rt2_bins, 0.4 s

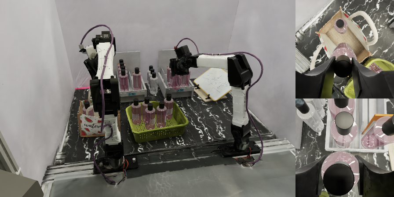R 473 -103 212, 86 3 -52, 3 -100 1, 51. L 261 366 316, 45 51 -73, 74 -67 0, 27. Camera -653 264 776, 83 -14 -54, -16 -99 0

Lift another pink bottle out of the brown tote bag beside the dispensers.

0 152 123 123 127 128 122 228 128 112 140 132 123 77 254
